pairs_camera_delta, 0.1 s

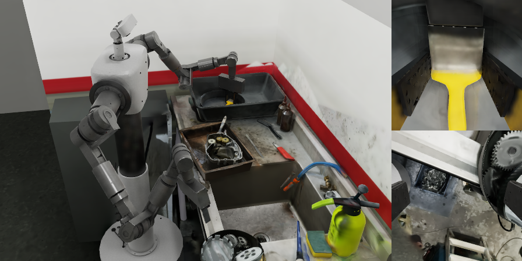R 19 332 1592, 24 82 52, 51 34 -79, 94. L 224 -187 2545, 0 82 57, 85 30 -43, 48. Camera 1305, 0 -83 -56

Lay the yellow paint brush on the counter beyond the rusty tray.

R: position x=+0 y=+0 z=+0 | L: position x=+0 y=-4 z=-3 grip=-44
